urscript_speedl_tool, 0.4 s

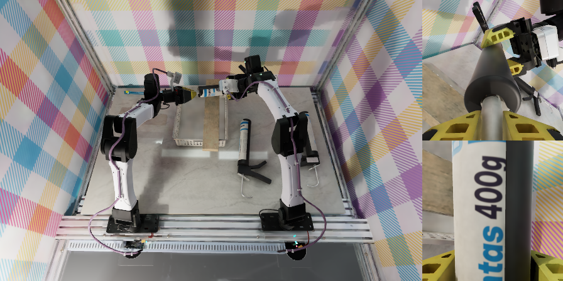R 73 787 740, -58 69 44, -12 -60 79, 49. L -83 766 698, 96 12 26, 28 -54 -79, 16. Camera 980, -1 86 51, 100 1 0

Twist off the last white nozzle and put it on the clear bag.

speedl(in_tool([0.000, 0.000, 0.000, 0.00, 0.00, 0.00]), a=5) # right
rq_move(240) # right
speedl(in_tool([-0.001, 0.007, -0.037, -0.02, 0.00, 0.02]), a=5) # left
rq_move(255) # left
